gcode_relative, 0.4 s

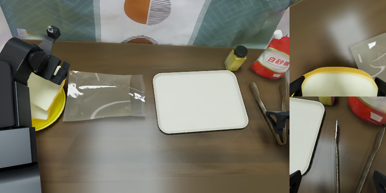R 399 -377 96, 67 16 -72, 23 -97 0, 99. L 544 332 94, 32 -13 -94, -45 -89 -4, 94. Camera 138 115 760, 42 -9 -90, -4 -100 8

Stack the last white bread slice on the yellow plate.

T1 G91 G1 X0.0 Y0.0 Z0.0 A0.0 B0.0 C0.0 S99.5
T2 G91 G1 X-13.9 Y26.1 Z-8.7 A-0.3 B2.3 C4.4 S82.8
